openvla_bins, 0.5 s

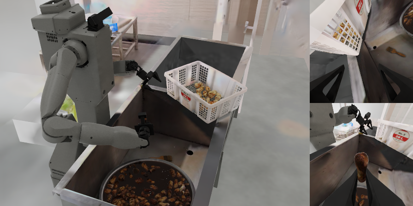R -57 123 1748, 0 -32 95, 99 -10 -4, 18. L 9 -120 2110, 77 63 12, -57 76 -31, 89. Camera 1149, 0 -83 -56

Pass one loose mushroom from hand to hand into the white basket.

115 61 109 182 145 157 42 128 128 128 128 128 128 252
